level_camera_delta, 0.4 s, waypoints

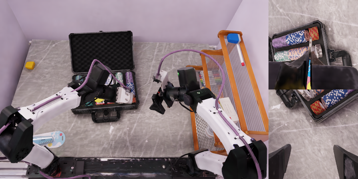R 130 787 425, -73 61 32, 45 6 89, 77. L -15 799 445, 76 62 20, -10 41 -91, 3. Camera 953, 4 86 52, 100 -5 0

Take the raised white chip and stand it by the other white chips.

R527493523507542499509 L487516517474474504497
